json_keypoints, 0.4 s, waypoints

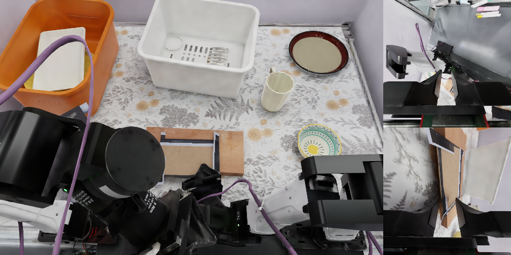R 145 -3 37, 77 46 -45, 52 -4 85, 40. L -70 4 361, -46 -66 -59, -36 75 -56, 26. Camera -118 8 775, 48 2 -88, 3 -100 -1
{"right": {"points": [52.8, -57.7, 90.9, 129.4, -1.4, 11.8, 160.6, -3.7, 63.1]}, "left": {"points": [-14.6, 83.4, 431.5, -78.4, 21.1, 348.0, -62.0, -13.1, 373.5]}}

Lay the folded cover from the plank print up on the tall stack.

{"right": {"points": [52.5, -57.0, 97.3, 131.3, -1.1, 21.2, 158.7, -3.0, 67.0]}, "left": {"points": [-13.7, 83.4, 431.0, -76.8, 20.8, 347.1, -60.0, -13.6, 372.9]}}
